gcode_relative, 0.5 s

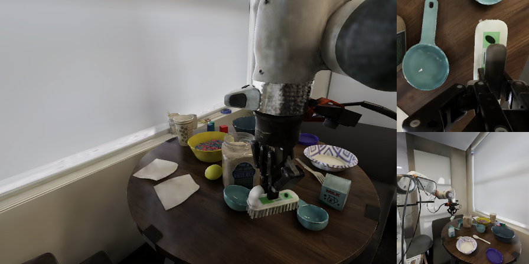R 438 312 124, 3 0 -100, -85 52 -3, 20. Camera 293 622 393, 68 -62 -38, -70 -71 -8

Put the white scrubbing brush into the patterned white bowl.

G91 G1 X-0.3 Y-0.2 Z-1.0 A0.2 B-0.3 C0.4 S0.3
